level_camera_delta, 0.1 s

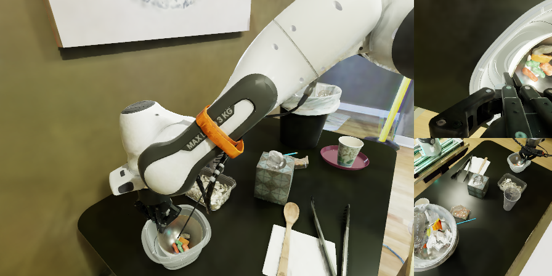R -137 485 419, 1 100 1, 94 -1 -33, 4. Camera 562, -1 46 89, 100 3 0

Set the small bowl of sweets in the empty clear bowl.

R491511502498498501496
